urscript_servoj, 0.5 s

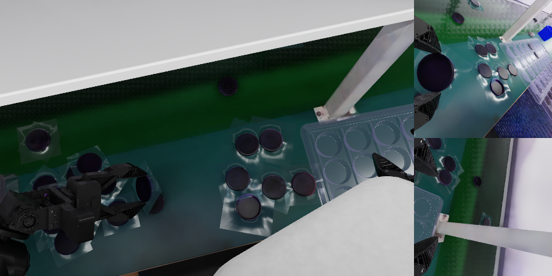R joints 57 -9 -48 -160 -29 45 33, 271 -326 241, 78 25 -57, 29 -96 -2, 92. L joints 12 53 -8 -102 -6 -30 -59, 314 173 118, 8 -78 -62, -83 29 -47, 61. Camera 158 66 888, 29 -7 -95, -23 -97 0
servoj([0.9995, -0.1496, -0.8296, -2.7857, -0.5143, 0.7811, 0.5841]) # right
rq_move(0) # right
servoj([0.2112, 0.9198, -0.1345, -1.7852, -0.1031, -0.5299, -1.0365]) # left
rq_move(88) # left

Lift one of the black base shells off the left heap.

servoj([0.0681, 0.7497, -0.2640, -1.4787, 0.0578, -0.9290, -1.0424]) # left
rq_move(120) # left
